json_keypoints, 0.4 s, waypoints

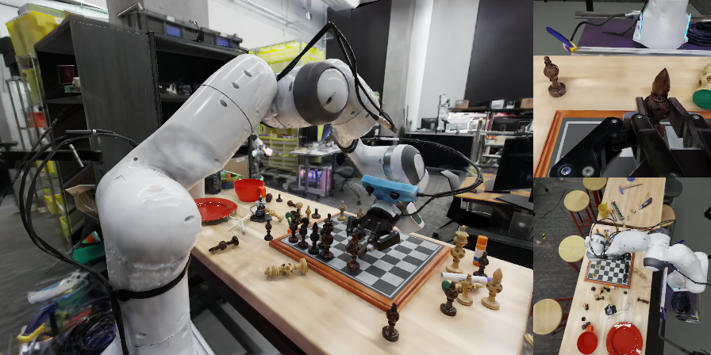R 426 -111 76, -92 2 -39, 1 100 1, 25. Camera -97 -389 391, 64 73 -24, 75 -66 0
{"arm": {"points": [536.8, -112.3, 122.7, 425.9, -133.0, 76.0, 426.5, -88.0, 76.4]}}

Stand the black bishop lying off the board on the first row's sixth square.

{"arm": {"points": [537.7, -108.7, 113.1, 427.1, -118.1, 66.4, 427.2, -98.1, 66.4]}}
